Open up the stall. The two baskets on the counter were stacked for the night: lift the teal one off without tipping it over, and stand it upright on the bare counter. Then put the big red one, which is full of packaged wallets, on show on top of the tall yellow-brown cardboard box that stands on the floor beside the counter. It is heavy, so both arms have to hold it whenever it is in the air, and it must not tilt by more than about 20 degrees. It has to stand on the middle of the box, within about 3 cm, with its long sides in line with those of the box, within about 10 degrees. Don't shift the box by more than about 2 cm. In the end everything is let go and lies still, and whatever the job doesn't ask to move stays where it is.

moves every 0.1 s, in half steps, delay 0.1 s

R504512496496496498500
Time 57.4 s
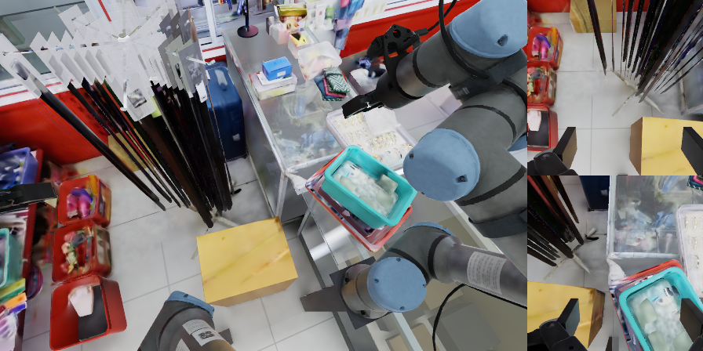C561 R561618352485590542593499536088 L392612290484587547594499533088

R509526491494494495500
R522558480485486490491
R531580471479480488491
R545608463472474485482
R547620459468470482490
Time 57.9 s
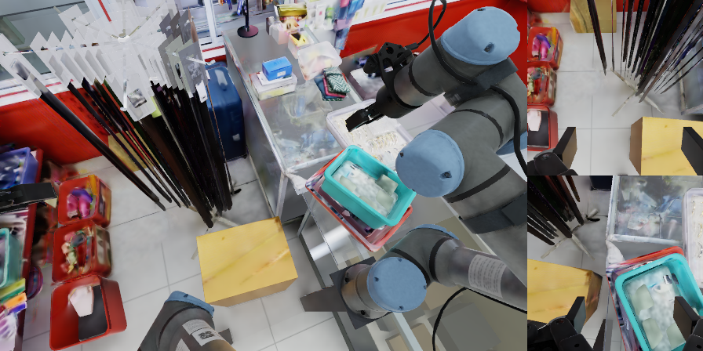C561 R564626349486593534590498543078 L392612290484587547594499533088

R551630456466468480482
R551628456466468480491
R551630456470470480484
R549630457470472482492
R545634461474474485487
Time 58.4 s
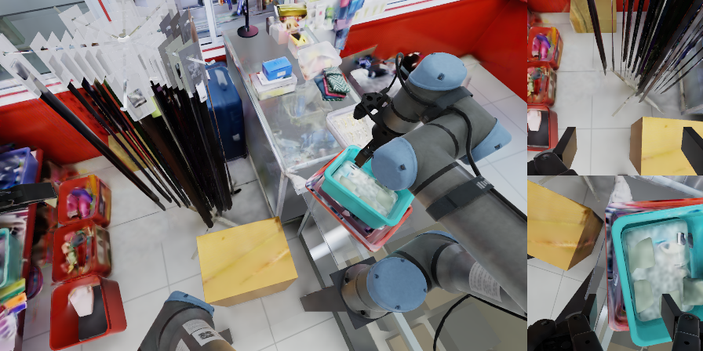C561 R576657338497600505576499565056 L392612290484587547594499533088

R542632467477478487494
R533622472487486490493
R529608477491492493500
R518578486
R511556491
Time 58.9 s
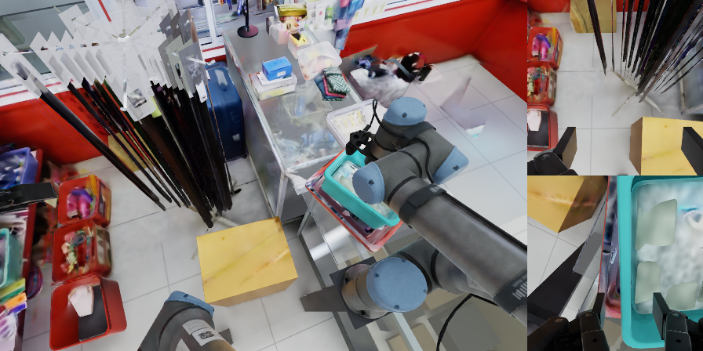C561 R584684331506599491567503574045 L392612290484587547594499533088

R504526496
R502512498
hold
hold
R502514500
R502526498
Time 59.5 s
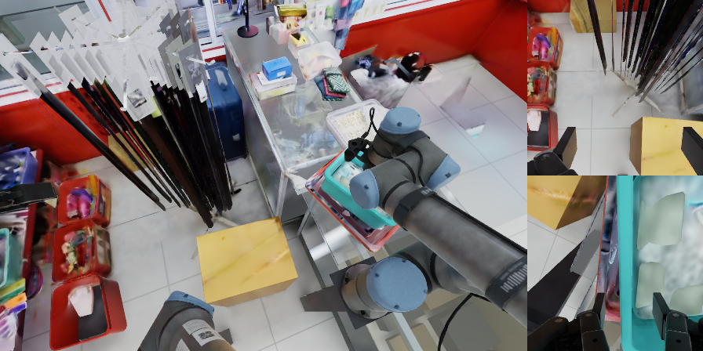C561 R585689331506599491567503574045 L392612290484587547594499533088

R505558494500498502500
R505576493
R507582493
R505570494
R505558494
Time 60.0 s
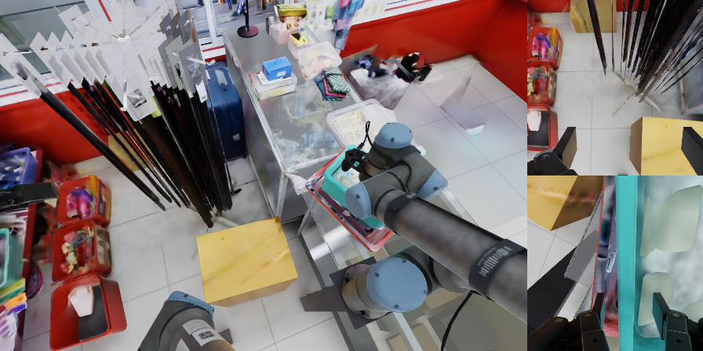C561 R586703330505599491566503575045 L392612290484587547594499533088

R503554494
R503544494
R500540496
R500522498
R500510498
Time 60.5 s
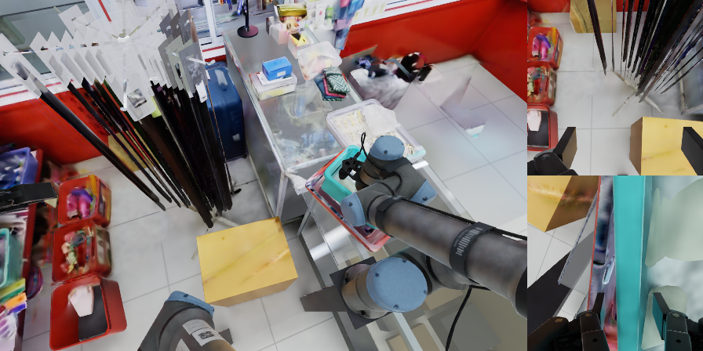C561 R587714329505599491566504575045 L392612290484587547594499533088

hold
hold
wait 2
R500500500500500500460
R500500500500500500460
R500498500500500500460
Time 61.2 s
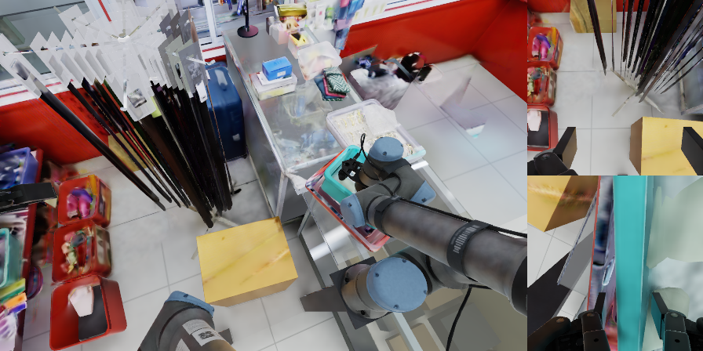C561 R587714328505599491566504575034 L392612290484587547594499533088

R500498500500500500474
R500498500500500500491
R498500502502500500491
R498500502502500500491
R500498502
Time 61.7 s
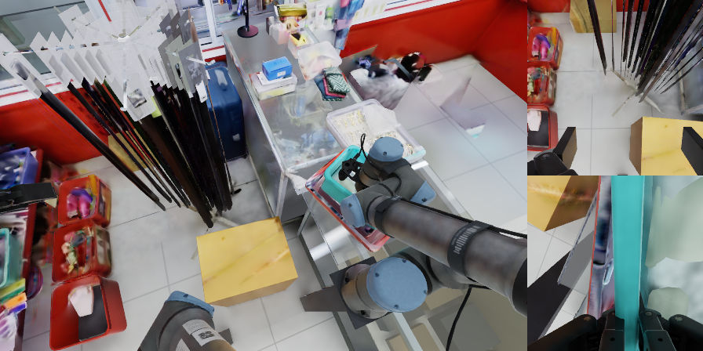C561 R587714328505599491566503575009 L392612290484587547594499533088

R502484500
R502468500
R500432502
R500406502
R490384517
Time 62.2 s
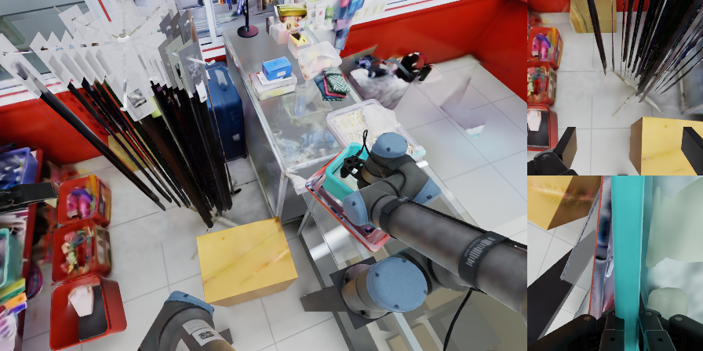C561 R587707328505599491566503575009 L392612290484587547594499533088

R482382530500502500491
R457424578500508498491
R437470614498514498491
R422512640498516496491
R421516644498518496491
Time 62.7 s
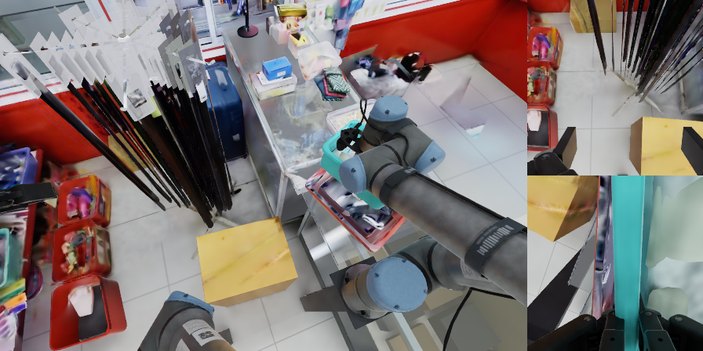C561 R579690343506599490570503571009 L392612290484587547594499533088

R421518642500516496491
R421520644500518496491
R421520642500516496491
R421520644498518496491
R423518642498516496491
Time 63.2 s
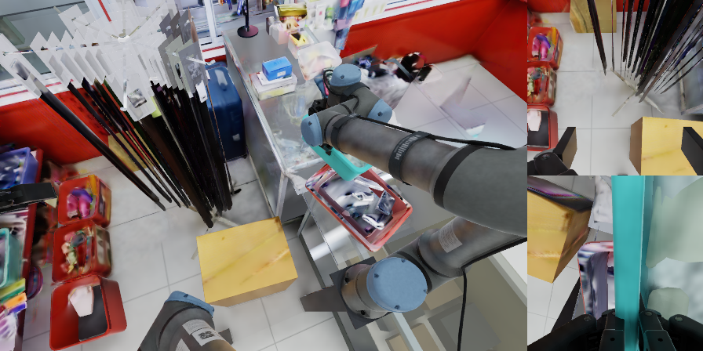C561 R561693375508599489579501561009 L392612290484587547594499533088

R423520642498516496491
R423520642500516496491
R423522642498516496491
R423522642498518498491
R423524642498516496491
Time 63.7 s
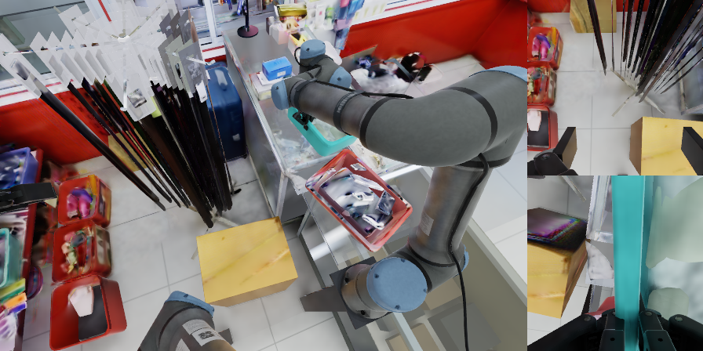C561 R544697408509599487586499551009 L392612290484587547594499533088

R428542637498516496491
R433556631500516496491
R444594604498514498491
R454616583500510498491
R477642542
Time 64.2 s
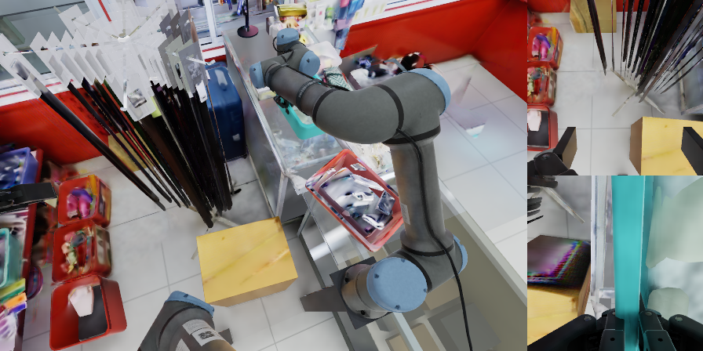C561 R529710436510598485592497540009 L392612290484587547594499533088

R487646523
R498638502
R498628500
R498590496
R498564498
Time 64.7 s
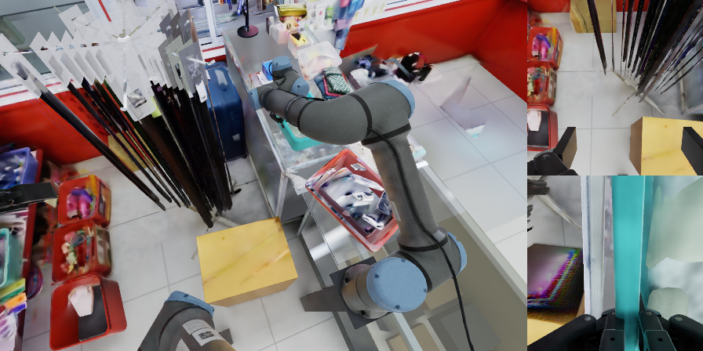C561 R527739440510598486592497539009 L392612290484587547594499533088

R498534498
R500526498
R500514500
R500508500
R500504498
